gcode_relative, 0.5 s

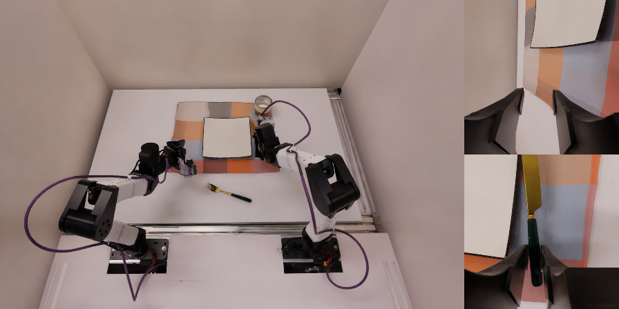R 392 -146 52, 70 10 -70, 12 -99 -2, 14. L 370 166 109, 68 -65 -34, -48 -4 -87, 33. Camera -170 -28 966, 51 0 -86, -1 -100 -1

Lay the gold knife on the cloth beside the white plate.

T1 G91 G1 X-3.8 Y-2.9 Z-30.4 A-2.0 B3.5 C-0.7 S0.0
T2 G91 G1 X-18.4 Y53.4 Z20.8 A-10.1 B17.8 C23.9 S60.3
